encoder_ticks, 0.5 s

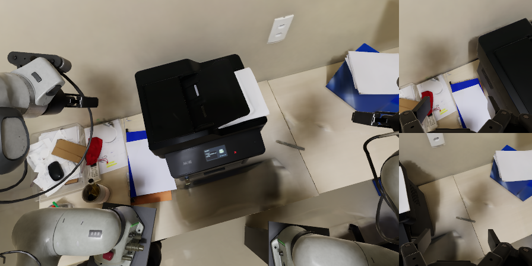R joints -4 -63 -8 -160 -3 127 -9, 353 -405 607, 51 -1 -86, -1 -100 0, 88. L joints 5 -64 4 -161 1 125 8, 346 387 598, 48 -1 -88, -3 -100 -1, 88. Camera 75 -13 1127, 35 9 -93, 11 -99 -5
2007,1328,1953,225,2014,3492,1942,88,2105,1321,2099,217,2059,3470,2143,88

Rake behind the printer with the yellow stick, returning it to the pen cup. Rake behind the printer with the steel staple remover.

1977,1466,1966,228,2036,3530,2049,40,2170,1398,2072,204,2071,3451,2047,55
